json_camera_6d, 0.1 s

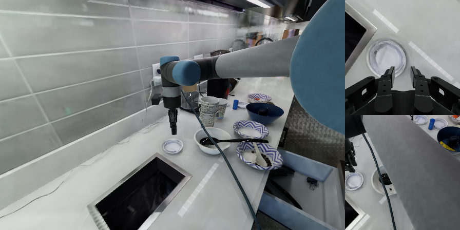R 7 63 626, 6 93 36, 4 -36 93, 29. Camera 426, -6 -88 -48
{"arm": {"position": [0.007, 0.063, 0.626], "rotation": [-0.997, 0.046, 0.057, 0.036, -0.360, 0.932], "gripper": 0.029}}

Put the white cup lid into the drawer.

{"arm": {"position": [-0.001, 0.073, 0.633], "rotation": [-0.998, 0.041, 0.045, 0.027, -0.366, 0.930], "gripper": 0.029}}
